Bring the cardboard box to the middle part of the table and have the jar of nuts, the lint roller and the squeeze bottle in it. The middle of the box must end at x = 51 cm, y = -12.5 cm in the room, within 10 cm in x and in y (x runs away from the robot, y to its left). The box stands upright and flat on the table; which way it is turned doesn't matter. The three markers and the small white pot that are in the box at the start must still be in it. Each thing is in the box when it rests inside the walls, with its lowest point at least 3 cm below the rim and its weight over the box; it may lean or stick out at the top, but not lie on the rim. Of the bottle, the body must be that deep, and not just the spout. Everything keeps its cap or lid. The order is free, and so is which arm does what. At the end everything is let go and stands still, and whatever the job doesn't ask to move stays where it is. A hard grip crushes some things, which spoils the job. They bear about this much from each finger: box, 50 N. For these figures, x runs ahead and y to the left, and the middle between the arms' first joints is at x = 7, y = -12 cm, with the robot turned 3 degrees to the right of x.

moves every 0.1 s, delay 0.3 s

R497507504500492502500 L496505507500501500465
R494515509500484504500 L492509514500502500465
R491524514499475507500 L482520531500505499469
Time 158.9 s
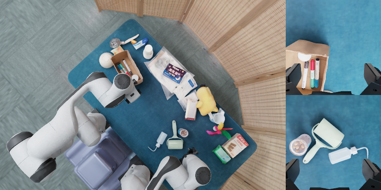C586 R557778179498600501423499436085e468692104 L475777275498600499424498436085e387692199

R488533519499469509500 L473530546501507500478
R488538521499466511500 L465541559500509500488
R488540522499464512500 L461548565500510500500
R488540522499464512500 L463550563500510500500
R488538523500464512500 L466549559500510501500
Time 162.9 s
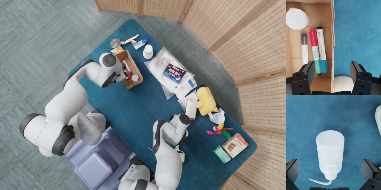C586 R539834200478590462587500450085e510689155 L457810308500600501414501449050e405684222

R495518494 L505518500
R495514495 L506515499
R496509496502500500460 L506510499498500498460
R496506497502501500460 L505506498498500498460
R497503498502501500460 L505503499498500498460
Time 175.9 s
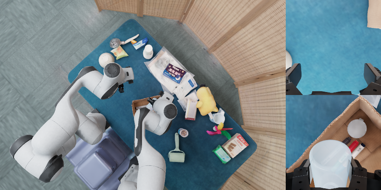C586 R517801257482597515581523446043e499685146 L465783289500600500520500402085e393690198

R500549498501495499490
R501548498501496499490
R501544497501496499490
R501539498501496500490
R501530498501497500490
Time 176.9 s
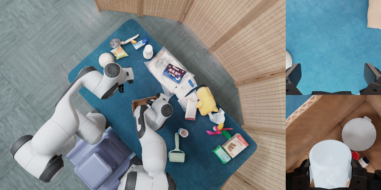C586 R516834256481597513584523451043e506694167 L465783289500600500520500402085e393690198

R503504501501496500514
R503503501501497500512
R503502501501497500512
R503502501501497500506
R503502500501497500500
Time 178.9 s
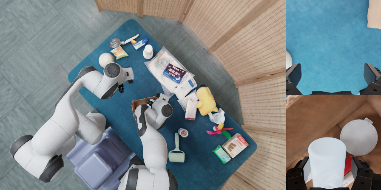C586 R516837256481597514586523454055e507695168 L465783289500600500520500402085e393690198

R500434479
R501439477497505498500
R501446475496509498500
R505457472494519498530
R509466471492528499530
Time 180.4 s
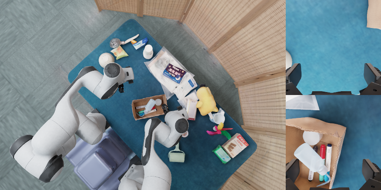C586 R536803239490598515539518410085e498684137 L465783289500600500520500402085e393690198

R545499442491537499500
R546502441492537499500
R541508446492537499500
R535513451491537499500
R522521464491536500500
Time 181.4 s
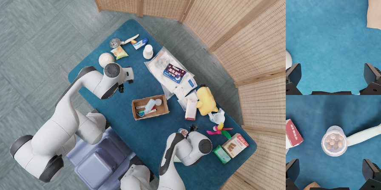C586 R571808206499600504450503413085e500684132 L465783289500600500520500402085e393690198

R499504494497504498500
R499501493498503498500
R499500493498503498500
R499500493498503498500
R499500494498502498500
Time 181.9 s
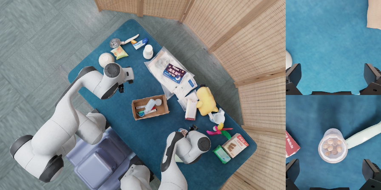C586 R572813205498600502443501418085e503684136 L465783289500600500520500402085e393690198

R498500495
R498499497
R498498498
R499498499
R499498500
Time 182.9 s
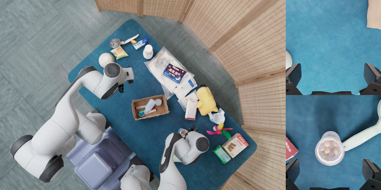C586 R572813204501600500442500419085e502684135 L465783289500600500520500402085e393690198

R501511501
R501522502
R501537503
R502549504
R502548504
R503543503
R503533504
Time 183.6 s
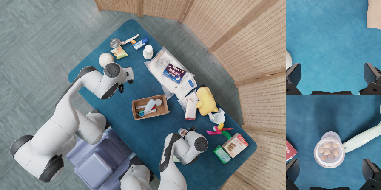C586 R571816203501600501442501419085e503684136 L465783289500600500520500402085e393690198

R504525504
R504515504500501501460
R504509504500501501460
R505505504500501501460
R505503504500501500460
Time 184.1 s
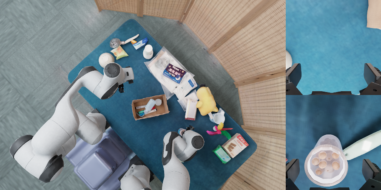C586 R571830203501600500442500419083e512687144 L465783289500600500520500402085e393690198

R505504504500501500460
R504504503500500501460
R503504503500500501460
R503504502500500501460
R502503501
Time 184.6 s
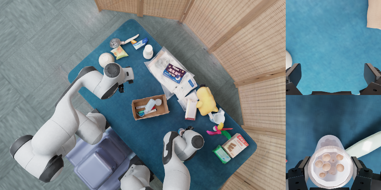C586 R571831204501600500441501419053e513687145 L465783289500600500520500402085e393690198

R501503500
R500503500
R499503499
R499496499
R499488499
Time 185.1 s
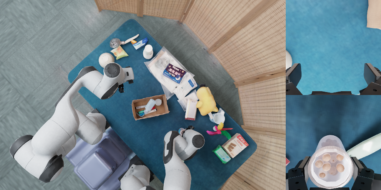C586 R572831205501600500441501419053e514687146 L465783289500600500520500402085e393690198

R499475499
R498462498
R497454498
R496450497
R494457495
R493465494
R492477494
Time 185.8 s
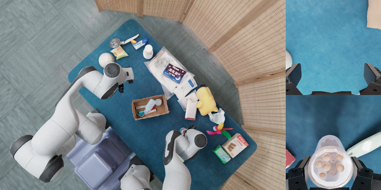C586 R573826205500600500441500419053e512687144 L465783289500600500520500402085e393690198

R492485494
R492490494
R492492494
R492492494
R494492496
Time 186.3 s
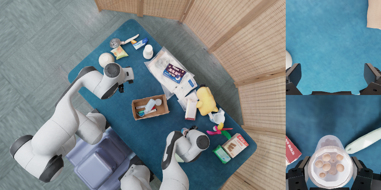C586 R574817206501600500441501419053e506685138 L465783289500600500520500402085e393690198

R495493497
R496496497
R497499498
R498501498
R499502500
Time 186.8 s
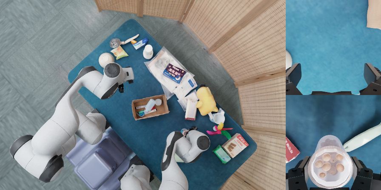C586 R573815205500600500441500420053e504684137 L465783289500600500520500402085e393690198

hold
R501501501
R501501502
R501501502
R501501502
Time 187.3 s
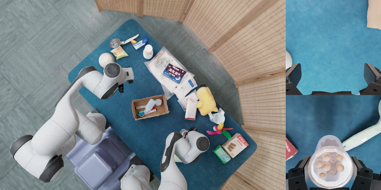C586 R572814204500600500441500419053e503684136 L465783289500600500520500402085e393690198

R501501502
R502501502
R502501502
R502501501
R502501501
R502501501
R502501501
R502501501
R501501501
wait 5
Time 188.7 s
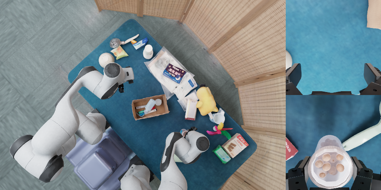C586 R572815204500600500442500419053e503684136 L465783289500600500520500402085e393690198

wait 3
R494493504499501500490
R488486507499501501490
R473471515499503502490
R459456521498505504490
R445444528498506504490
R436437532497507504490
R429441534497508504490
R426447534497509505490
R424460534496509505490
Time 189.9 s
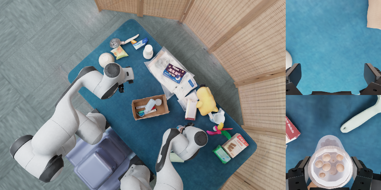C586 R564807211496600500440498420053e499684134 L465783289500600500520500402085e393690198

R423470535496510506490
R423484537495510506490
R422494538495510506490
R424507539495509506490
R425518540494509506490
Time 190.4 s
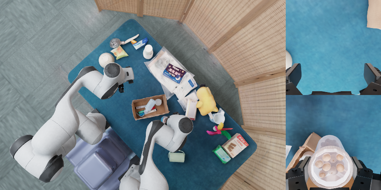C586 R534788230489599500434492425053e491683130 L465783289500600500520500402085e393690198

R438534534494508505490
R451547530496508504490
R470558519497507503490
R483563510497505502490
R493561503498504501490
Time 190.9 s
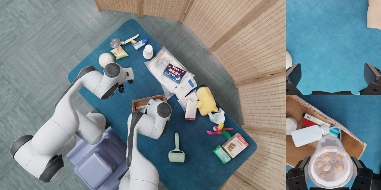C586 R505792244482598497430485430053e493684138 L465783289500600500520500402085e393690198

R497557499498504499490
R498550497499503498490
R498543497499502498490
R499533497499501497490
R500525497499501497490
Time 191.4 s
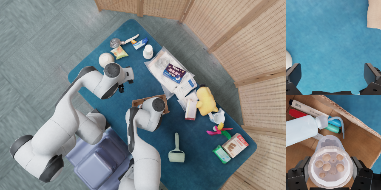C586 R499814249478597497428481433053e500687152 L465783289500600500520500402085e393690198

R501518497499501496490
R501514496499501496490
R501509496499501496490
R501506496499501496490
R501505495499501496514
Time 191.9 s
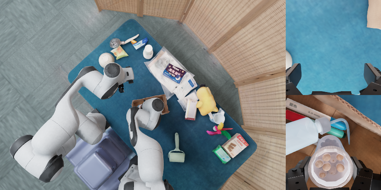C586 R499825249477597496428480434053e504690159 L465783289500600500520500402085e393690198

R501505495499501497512
R501505495499501497512
R501504495499501497506
R501503495499501497500
R501502497
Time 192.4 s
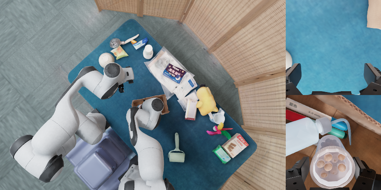C586 R499826249477597497428481434062e504691160 L465783289500600500520500402085e393690198

R502500498
R502499499
R502499499
R502498499
R501498500
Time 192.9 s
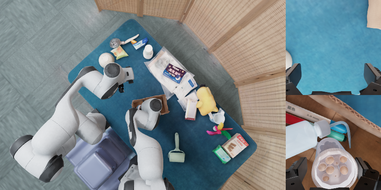C586 R499827248479598496427482434065e504691161 L465783289500600500520500402085e393690198

hold
hold
hold
hold
hold
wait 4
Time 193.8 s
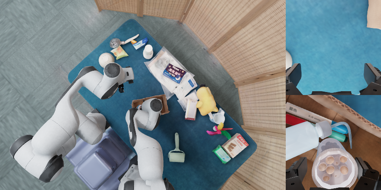C586 R499827248480598496426482435065e504690160 L465783289500600500520500402085e393690198

hold
R501492498
R502483497
R504467496
R507454495
R519450486496505498500
R529450477492511496500
R544459464489517493505
R556468455486519491505
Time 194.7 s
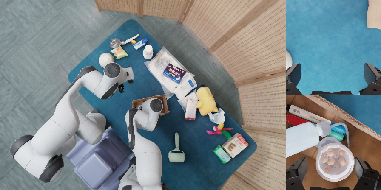C586 R501819247481598495426483434065e501688155 L465783289500600500520500402085e393690198

R564479449486519491500
R566487445487519492500
R566494443487518492500
R564497442488517492500
R563504443487518492500
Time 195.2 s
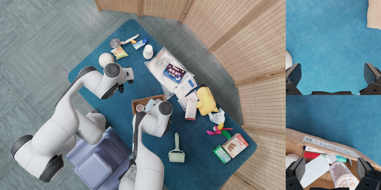C586 R519805234489598485414483452070e497685143 L465783289500600500520500402085e393690198

R561510444486520491500
R558523447485521490500
R555535451484522490500
R545546461485520492500
R538553469486519493500
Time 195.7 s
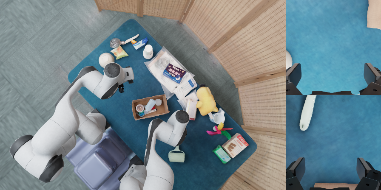C586 R544805212496596471404489476070e499684139 L465783289500600500520500402085e393690198

R529553481489515495500
R523549489492512496500
R516538499495508497500
R511529505498505499500
R507518508
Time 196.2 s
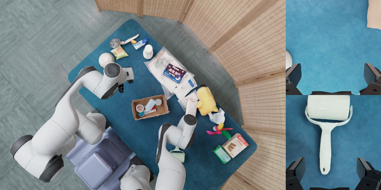C586 R559818196498590457400498499070e508686145 L465783289500600500520500402085e393690198

R506511508
R506507506
R506506506
R505505504
R503505503
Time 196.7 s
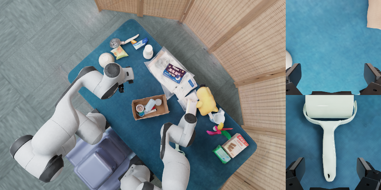C586 R561827194497588453400500505070e515689151 L465783289500600500520500402085e393690198

R501504502
R499502501
hold
R498498500
R499498500
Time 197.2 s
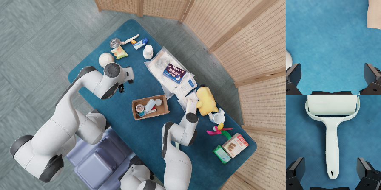C586 R563829196497588453400500506070e517690153 L465783289500600500520500402085e393690198

R500498499
R500498499
R500498499
R500498499
R500498499
R500498499
R499498499
R499498499
R499499499
R499499498
R499500498
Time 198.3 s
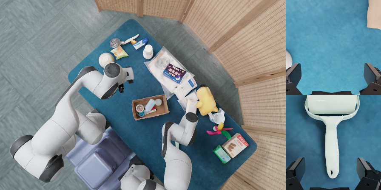C586 R563829196497588453400500506070e517690153 L465783289500600500520500402085e393690198

R498500498
R498500498
R499500498
hold
hold
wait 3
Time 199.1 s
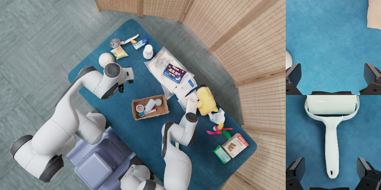C586 R563829196497588453400500506070e517690153 L465783289500600500520500402085e393690198

R499508499
R499516498
R499529496
R499542496
R500547496
R501548496
R503540498
R504532500
R504525502
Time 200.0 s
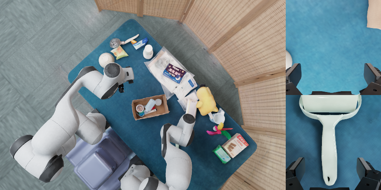C586 R561837193498588453400500505070e520692155 L465783289500600500520500402085e393690198

R505521503
R505518504
R505518504
R505515505500501499460
R505513505500501499460
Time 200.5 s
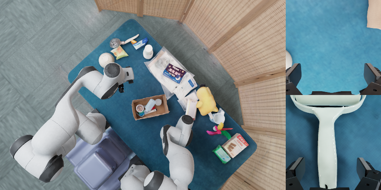C586 R561845191497588453400499505070e524695159 L465783289500600500520500402085e393690198

R505510506500501499460
R505509507501501499460
R505509507501501499460
R505509506501501499463
R504509505500500499470
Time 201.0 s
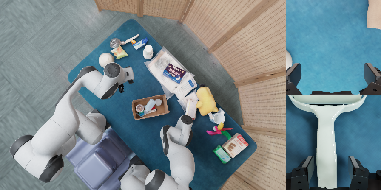C586 R561847191497588452400499505042e525696160 L465783289500600500520500402085e393690198

R504508505500500499470
R504508505500500499470
R504509505
R504509505
R504509505
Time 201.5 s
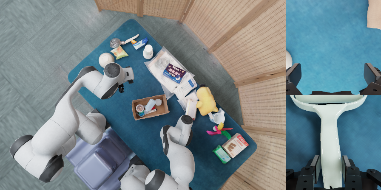C586 R561847191497588452400500505030e525696160 L465783289500600500520500402085e393690198

R504509505
R504501504
R504493503
R503478501
R502464498
R500455495
R498450493
R494457492
R491465492500499503490
